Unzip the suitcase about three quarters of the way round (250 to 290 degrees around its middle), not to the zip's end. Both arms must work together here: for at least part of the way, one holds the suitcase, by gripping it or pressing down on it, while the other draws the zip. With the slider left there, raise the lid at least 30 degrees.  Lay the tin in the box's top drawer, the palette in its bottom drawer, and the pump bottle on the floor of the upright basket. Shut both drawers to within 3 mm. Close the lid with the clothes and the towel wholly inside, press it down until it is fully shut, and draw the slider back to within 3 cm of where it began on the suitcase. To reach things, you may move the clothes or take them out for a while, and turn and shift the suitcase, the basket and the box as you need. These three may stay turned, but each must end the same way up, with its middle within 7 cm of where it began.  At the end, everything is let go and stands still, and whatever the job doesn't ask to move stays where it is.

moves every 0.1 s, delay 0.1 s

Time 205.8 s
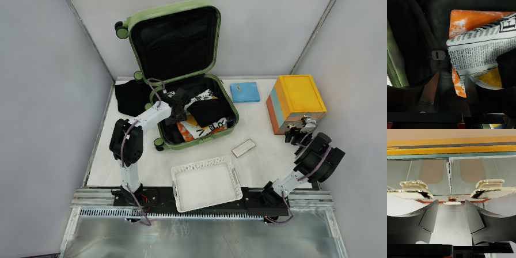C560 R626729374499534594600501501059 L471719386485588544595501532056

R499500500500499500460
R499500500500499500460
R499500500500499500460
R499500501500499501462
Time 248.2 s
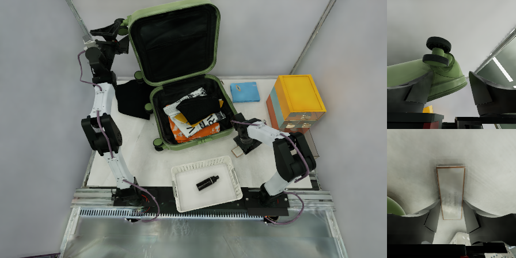C560 R561737354531593517553498415048 L422622444519467592494406467083

L499516507495500500500
L499514507496500500500
L499512506497500500500
L499510506
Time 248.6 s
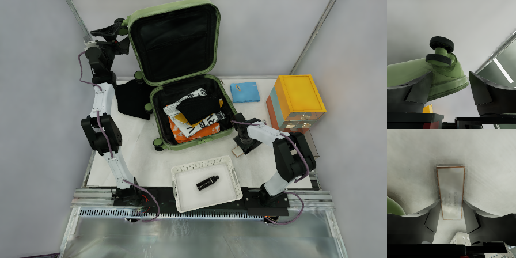C560 R561737354531593517553498415048 L422625445520470593493405470083

L500507504
L500502501
L500497499
L501496498
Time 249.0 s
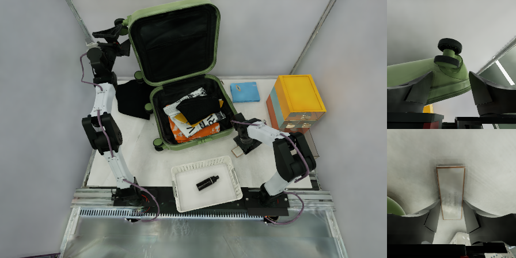C560 R561737354531593517553498415048 L422627446520472594493404472083

L501496498
L500496498
L500496498
L501496498
L501496498
L501497498
L500497498
L500497498
L500496498
L501497498
L500497498
L500497499
L500498499
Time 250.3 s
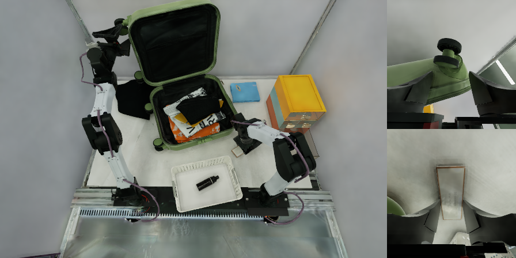C560 R561737354531593517553498415048 L422627446520471594494404472083

hold
hold
L497500503504499499500
L495502506508497498500
L492504510512496497500
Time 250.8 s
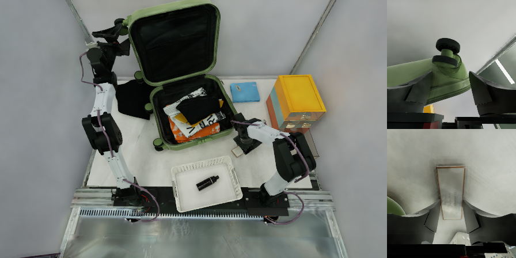C560 R561737354531593517553498415048 L422626446520469593494405469083

L489512516512495496500
L488519522509495495500
L488519523507496494500
L492507519505497494500
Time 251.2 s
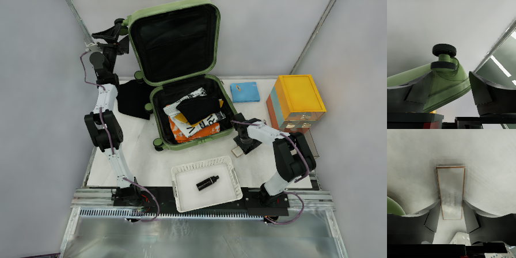C560 R561737354531593517553498415048 L420627448517458589496409458083

L495496514505498495500
L497492511503499496500
L498495512501499496500
L499503515498499496500
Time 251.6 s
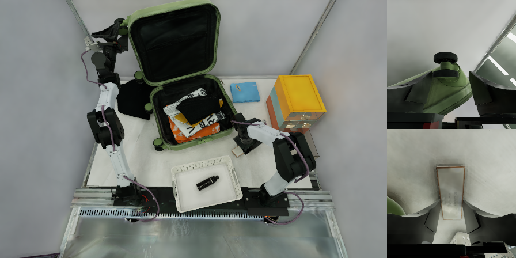C560 R561737354531593517553498415048 L419625451515452587496412452083

L499505517498499495500
L500506515497500495500
L501507512497500495500
L501509510496500496500
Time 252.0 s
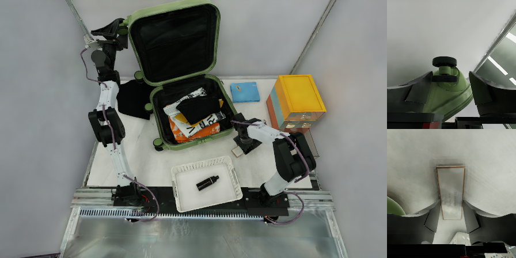C560 R561737354531593517553498415048 L418624453515451586496413451083

L501509509496500496500
L501509509496500496500
L501509509496500496500
L501509509497500496500
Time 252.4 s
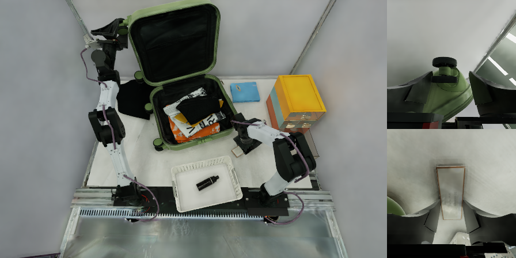C560 R561737354531593517553498415048 L418623453514451586496413451083

L501509508497500497500
L500510506497500498500
L499508504
L498504502
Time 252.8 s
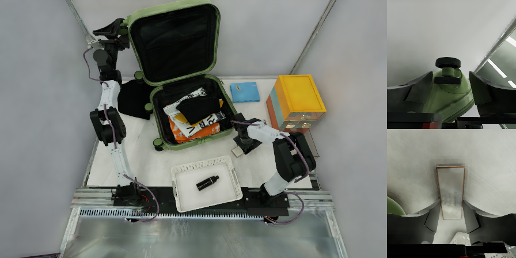C560 R561737354531593517553498415048 L419625455513453587493412453083

L499503501
L499502500
L499502500
L499502500
L499502500
L499502500
L499502500
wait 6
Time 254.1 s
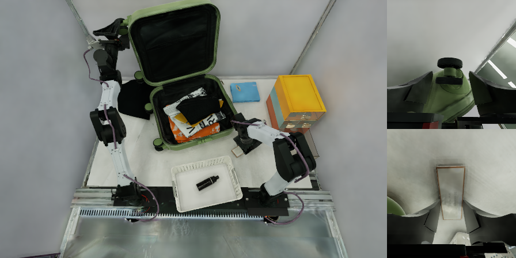C560 R561737354531593517553498415048 L419625455513453588493411454083

hold
hold
hold
L501499499501500500460
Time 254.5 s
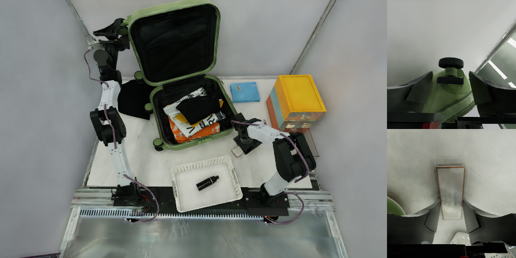C560 R561737354531593517553498415048 L419626456513454588493411454083

L500499500501500500460
L500499499501500500460
L500500500500500500460
L500500500500500500460
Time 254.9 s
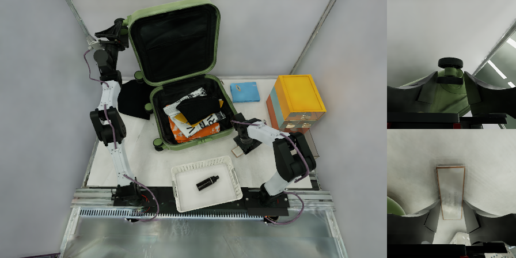C560 R561737354531593517553498415048 L419626455513453588493412454060

L500500500500500500460
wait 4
R501492500 L504498491497503501490
R502484500 L507497482494507501490
R502476501 L511496474491510502490
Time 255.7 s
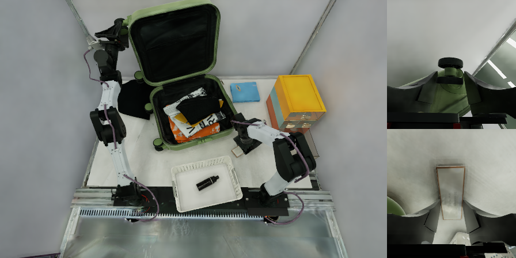C560 R561737354531593517553498415048 L419625455513453587493412454060

R502468502 L514496470488513502490
R505466503503502501490 L515497468487515503490
R510468500504505500490 L516497466487516505490
R514473497504507500490 L517498464487516507490
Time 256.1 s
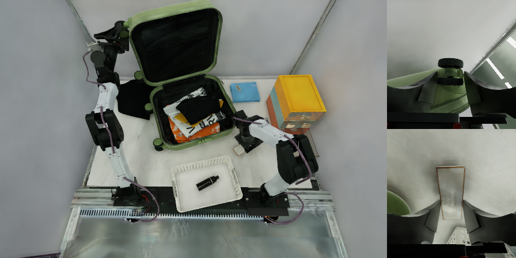C560 R562732353532593517552497414048 L421624448519459589488409461060

R516474495504508499490 L517498462488516508490
R516475498506510499490 L518499461489516510490
R517476500507512498490 L518500459490516511490
R518477502507513498490 L518500459490517513490
